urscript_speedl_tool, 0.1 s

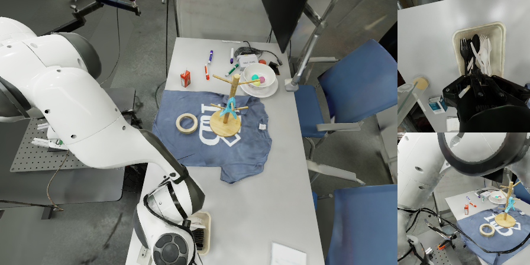R -56 776 -45, 0 100 1, 25 -1 97, 15. Camera 856, 0 89 45, 100 0 0

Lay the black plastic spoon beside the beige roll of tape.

speedl(in_tool([0.001, 0.012, 0.059, 0.00, 0.00, 0.00]), a=5)
rq_move(212)
